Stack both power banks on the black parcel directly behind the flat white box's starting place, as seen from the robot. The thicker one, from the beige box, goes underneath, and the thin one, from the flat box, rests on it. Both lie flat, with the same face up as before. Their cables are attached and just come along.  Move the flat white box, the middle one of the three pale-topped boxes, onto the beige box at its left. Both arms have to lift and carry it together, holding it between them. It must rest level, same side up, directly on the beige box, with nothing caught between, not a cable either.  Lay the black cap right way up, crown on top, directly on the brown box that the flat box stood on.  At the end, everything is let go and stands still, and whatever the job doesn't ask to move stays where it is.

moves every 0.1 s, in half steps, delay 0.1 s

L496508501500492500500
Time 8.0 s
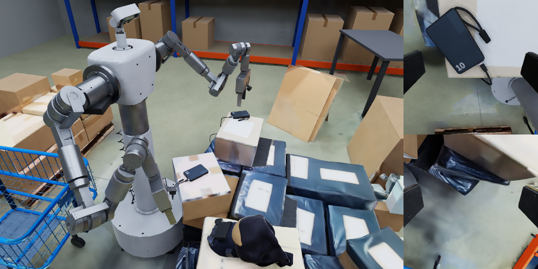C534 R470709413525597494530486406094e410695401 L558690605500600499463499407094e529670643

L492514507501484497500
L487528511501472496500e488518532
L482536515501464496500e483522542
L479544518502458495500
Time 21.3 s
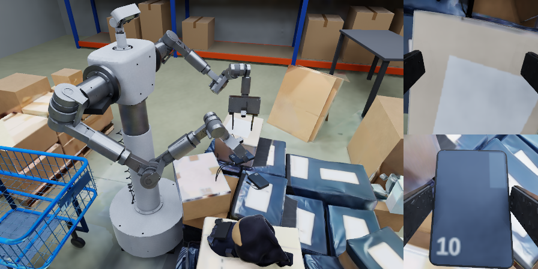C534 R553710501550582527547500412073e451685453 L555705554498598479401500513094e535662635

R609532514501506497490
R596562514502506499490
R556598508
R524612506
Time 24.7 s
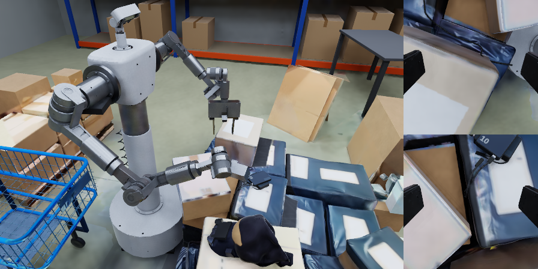C534 R536720471525584547590497457094e446685426 L525707547501599484400500496094e526673622

R419500427497442503500 L373512467505484502500
R418500425497444503500 L377512470507484502500
R425500431496448501500 L390510471506486500500
R431502438496452501500 L401508474504488501500e424532430
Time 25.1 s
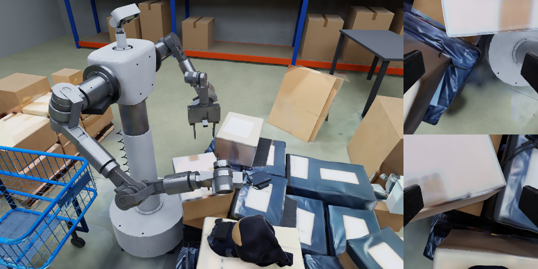C534 R518721456502586551600498500094e445680415 L500710541502599490402500483094e512683604

R450500456499466503500e502490487 L428506483503492501500e440524451
R468500471499478503500e502496499 L451504488503494501500
R485500488498490501500 L479502495
R497500497 L493500498
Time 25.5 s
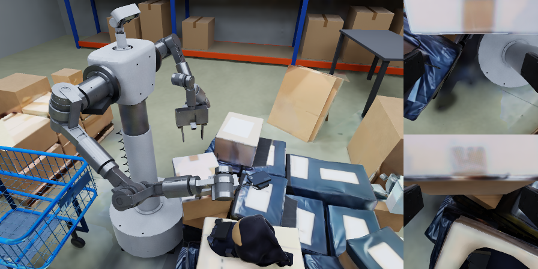C534 R509721448490587549597499523094e445678411 L487711537502600492403500477094e501687595

hold
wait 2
R496512508 L499522498497500499500
R491524516503498501500 L497544497
R489546517 L495578498500496500500
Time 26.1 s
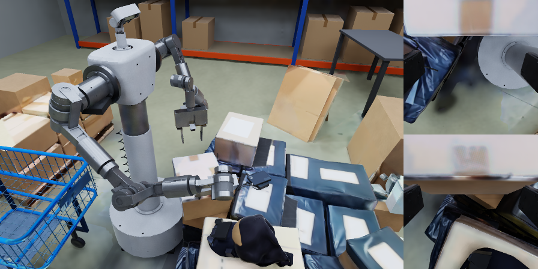C534 R508722449489587548597499524094e444678412 L486714537503600491403501477094e497690595

R491562516 L497604499
R495568510 L497612503
R499566503 L497606503
R498548501 L499576503
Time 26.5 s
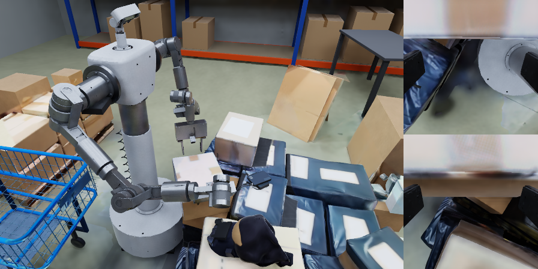C534 R507734451489586549597499524094e442683414 L486734537503600491403501476094e486702604

R498532501e498512518 L499550503
R498514507e500510519 L503524490e459516498
R497504514 L504508482e457510479
R498500511 L503498473
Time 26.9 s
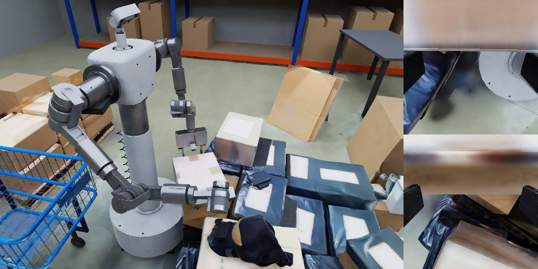C534 R507741452489587548597499524094e440686416 L486744535503600491403501476094e480706607

R497500510 L507498472
R498500505 L506498475
R499502503 L505498477e483498481
L503496486e481502488
